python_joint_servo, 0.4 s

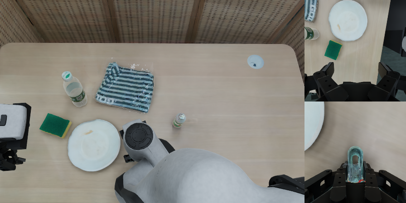R joints 36 6 -4 -161 -1 167 -30, 315 -53 38, 1 0 -100, 31 -95 1, 26. L joints 0 -41 0 -153 0 112 46, 334 251 312, 1 1 -100, -100 1 -1, 85. Camera 186 -66 896, 37 -4 -93, -9 -100 1
right.servo_j([0.629, 0.103, -0.063, -2.809, -0.011, 2.916, -0.526])
right.gripper.move(0.026)
left.servo_j([0.008, -0.715, -0.007, -2.666, 0.003, 1.963, 0.795])
left.gripper.move(0.085)

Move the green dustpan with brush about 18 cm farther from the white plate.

right.servo_j([0.628, 0.108, -0.057, -2.804, 0.011, 2.909, -0.520])
right.gripper.move(0.000)
